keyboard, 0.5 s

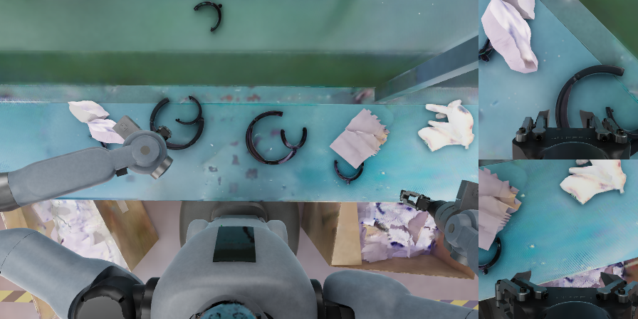R 485 936 -143, 13 99 10, 96 -10 -27, 103. L -247 1023 16, -13 99 11, 69 1 72, 47. Camera 1066, -1 100 -4, 100 1 0

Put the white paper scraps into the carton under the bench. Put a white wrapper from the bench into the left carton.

R> a50 r1 w52 i2 e10 j1 L> a3 r27 s2 i1 z3
